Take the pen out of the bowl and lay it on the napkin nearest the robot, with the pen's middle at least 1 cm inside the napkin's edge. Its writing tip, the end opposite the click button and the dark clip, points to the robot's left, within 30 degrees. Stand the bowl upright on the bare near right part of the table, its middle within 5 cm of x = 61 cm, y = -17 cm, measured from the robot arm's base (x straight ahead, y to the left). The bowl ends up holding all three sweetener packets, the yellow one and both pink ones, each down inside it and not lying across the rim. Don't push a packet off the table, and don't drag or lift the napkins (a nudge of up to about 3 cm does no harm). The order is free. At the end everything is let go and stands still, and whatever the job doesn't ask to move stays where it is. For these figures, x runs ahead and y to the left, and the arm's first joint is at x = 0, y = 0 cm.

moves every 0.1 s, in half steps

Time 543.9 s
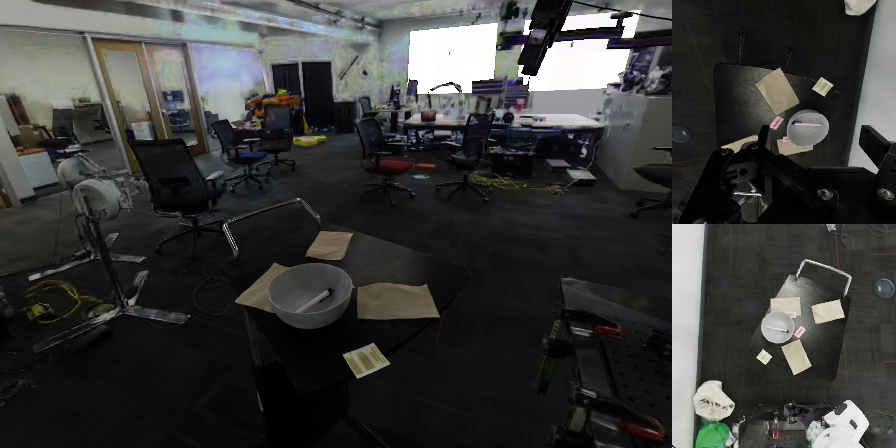C525 R569504373474597499448485416088e689453312

R486514503500504500460
R471530505499510498460
R439562509500524496460
R413590512500538496460
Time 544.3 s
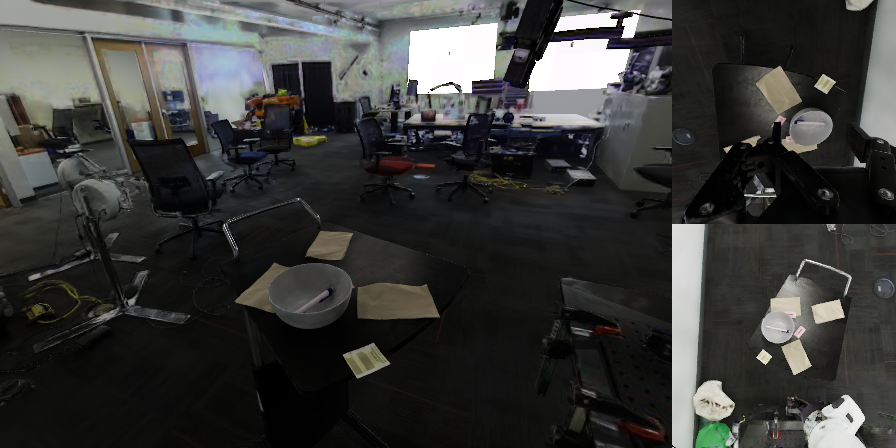C525 R565508374475597501443486419062e685451314

R394610516500550491470
R390618520497558490479
R389618523497566490488
R391614527495570491500
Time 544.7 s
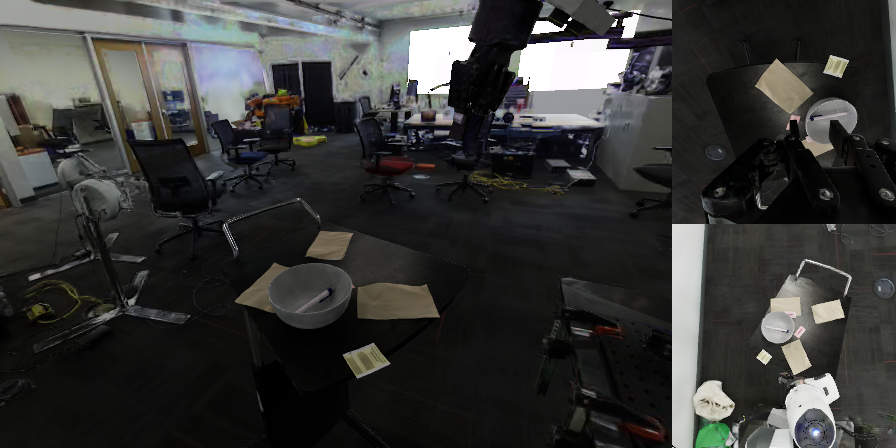C525 R549526375480598507422488439036e669444317

R391606527494574490500
R390600529494574490500
R390596532494576490500
R387598531492576491500
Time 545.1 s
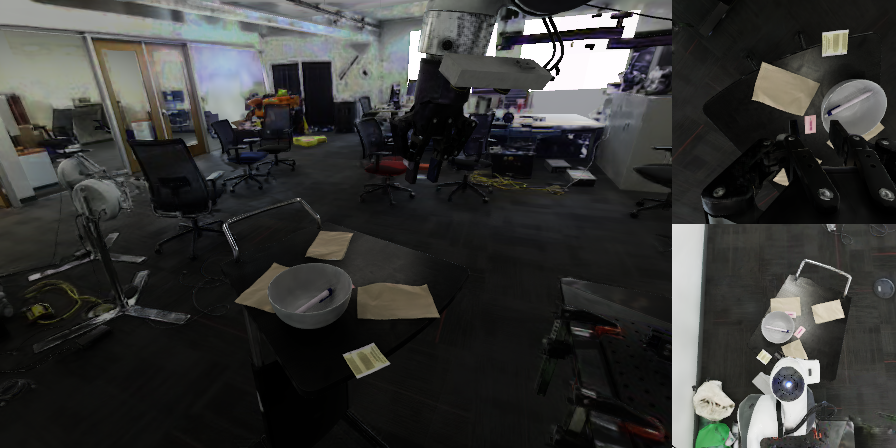C525 R535541377489599509404492473036e648440325

R385598532492576493500
R385600532492576493500
R382602531490576494500
R380604531490576494500
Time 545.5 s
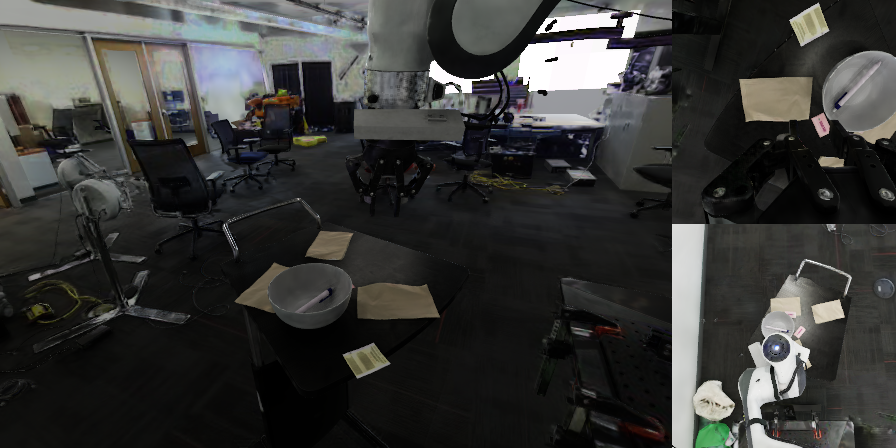C525 R521557379496600508401495511036e627444339

R377606530491574496500
R373610527491570496500
R374610525492564498500
R376610524492560498500
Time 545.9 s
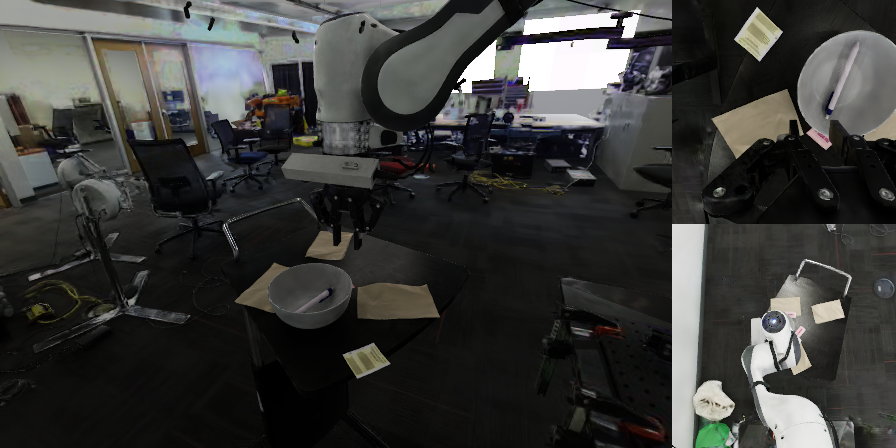C525 R504573382499600503411498545036e609454351

R390598525495550498500
R401586523496542497500
R423562522499530498500
R440544520501520497500
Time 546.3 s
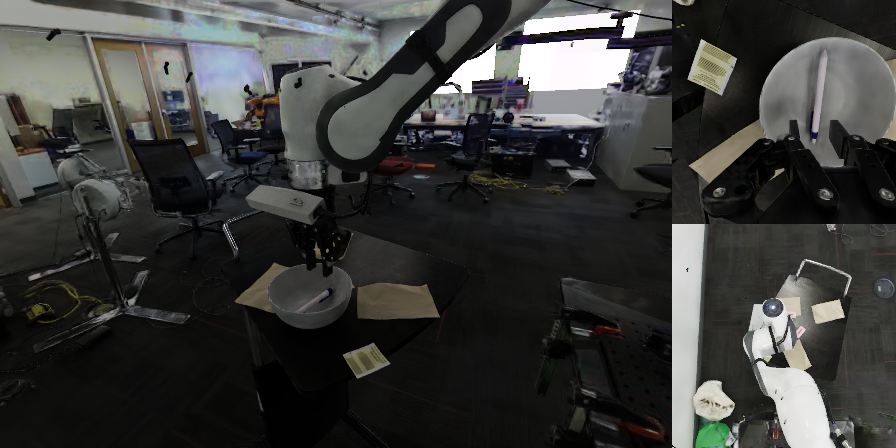C525 R491586384499600499421500561036e595465357

R462522514501512497500
R479506512503508496500
R491496509503506496500
R498492508503504496500
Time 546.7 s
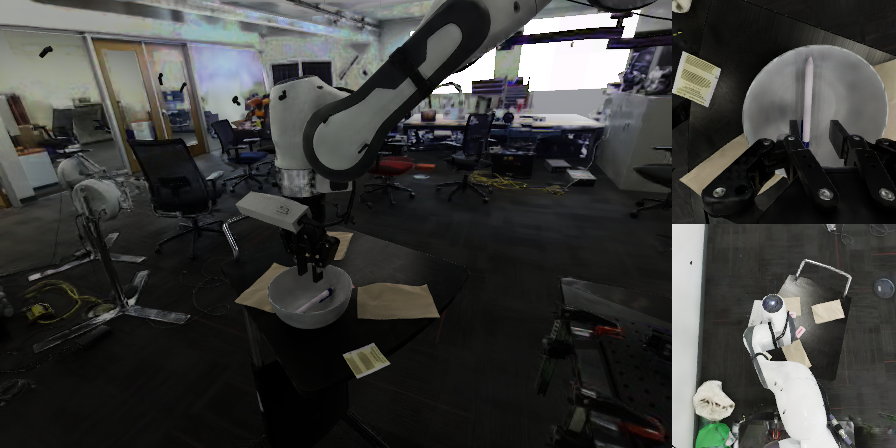C525 R488589385499600499423500564036e592469358

R501492506
R503494505
R502496503
hold
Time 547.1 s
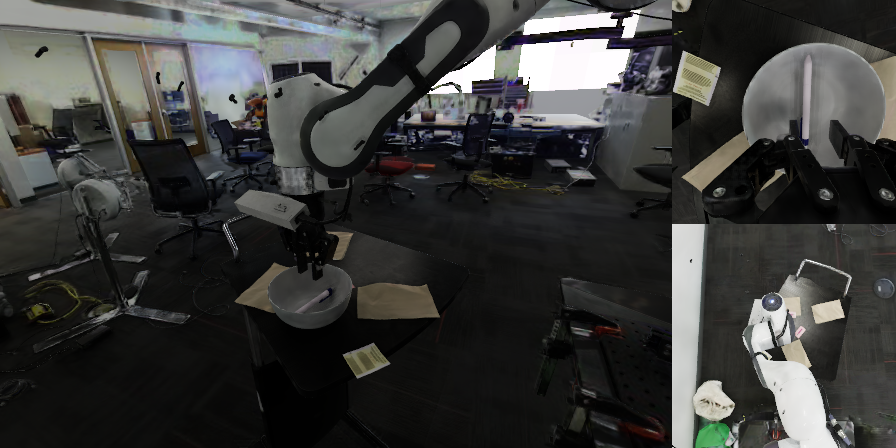C525 R488588385500600499424500565036e592469358

hold
hold
hold
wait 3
R498524501
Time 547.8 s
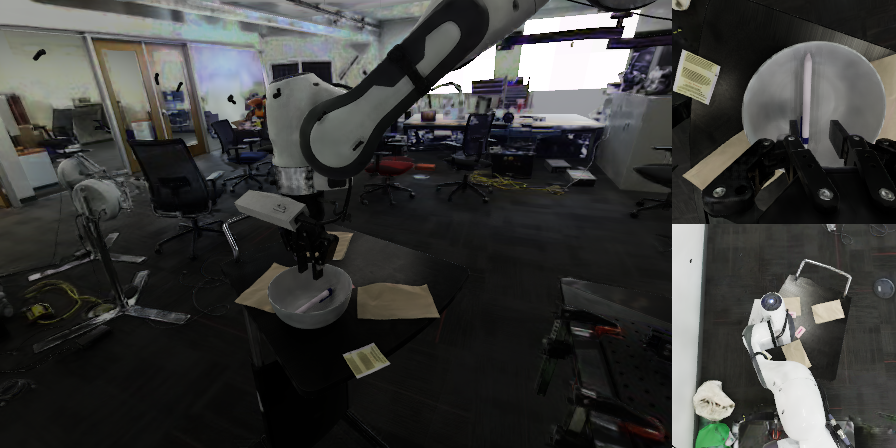C525 R488588385501600500424500565036e591470358

R496548500
R494580501500496500500
R488604502
R485596502
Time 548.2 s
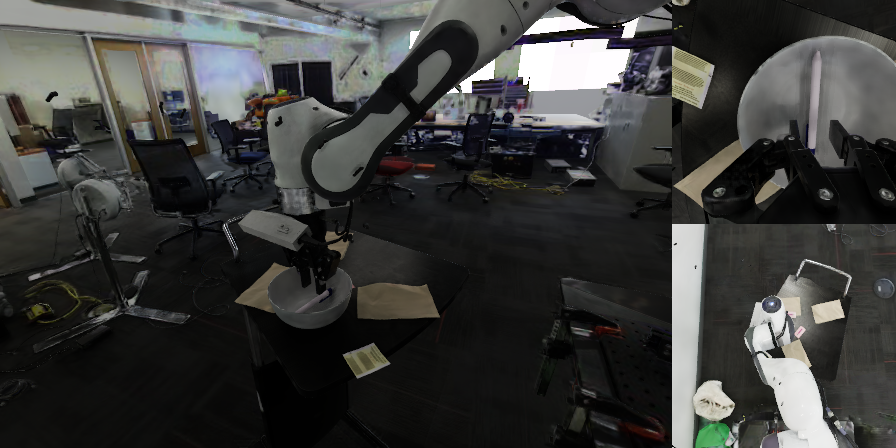C525 R489599385503600500423502564036e588474359

R485578502
R485544502501498506500
R486516503501498506500
R486500503
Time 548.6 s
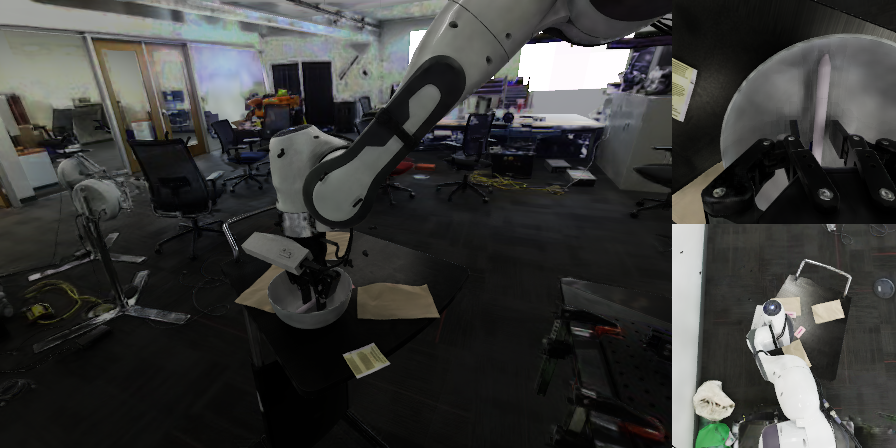C525 R488607385502600500423502564036e585479360

R489494504
R492496502
R494498501
hold
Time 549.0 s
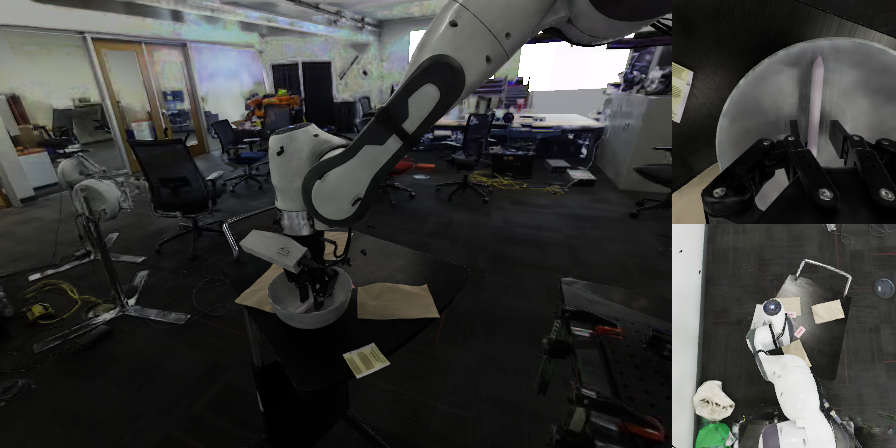C525 R487606386501600500423501564036e585479360

hold
hold
R503502498
R503502498
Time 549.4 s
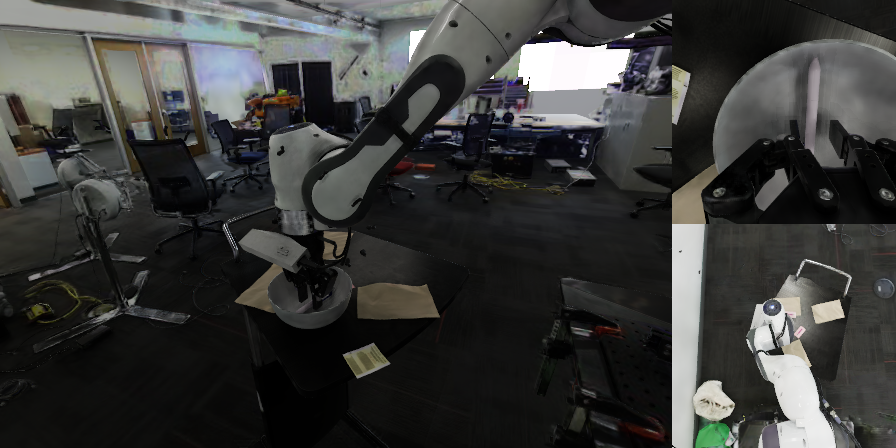C525 R486606386500600500423500564036e585479360

R505502497
R503500498
hold
hold
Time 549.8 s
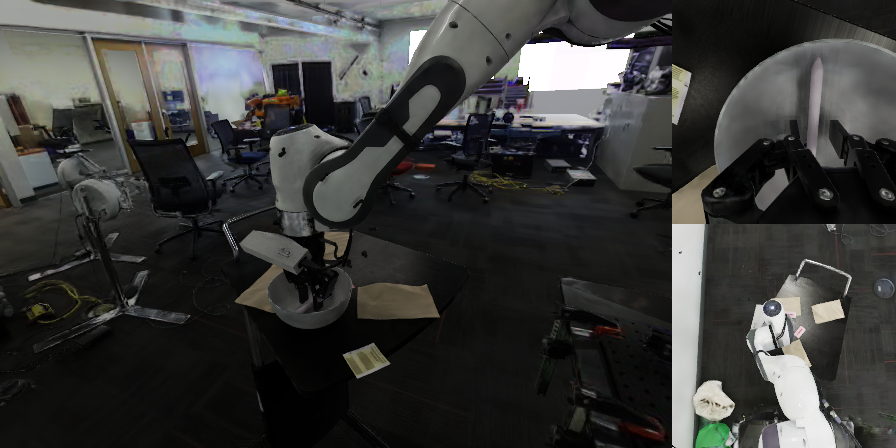C525 R487607386500600500423500563036e585479360

hold
hold
R502498499500500500464
R502496499500502500464
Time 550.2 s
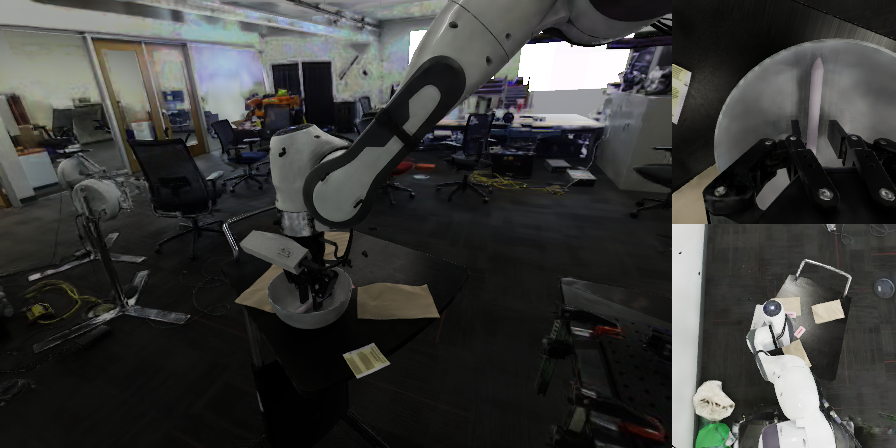C525 R487607386500600500423500563029e585479360

R503496501500502500467
R502498499500502500476
R502498499500500500486
R502498499500500500491
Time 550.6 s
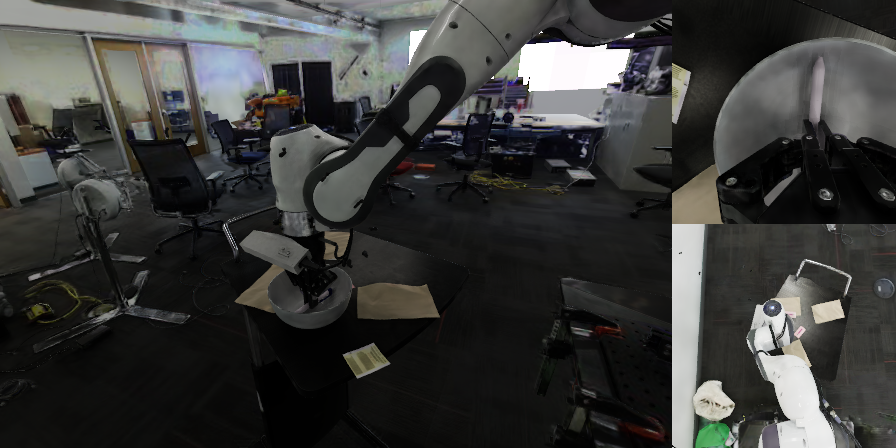C525 R487607386500600500423500563009e585479360

R502474499500500500491
R502452499500500500491
R503406498
R507370496499498498491
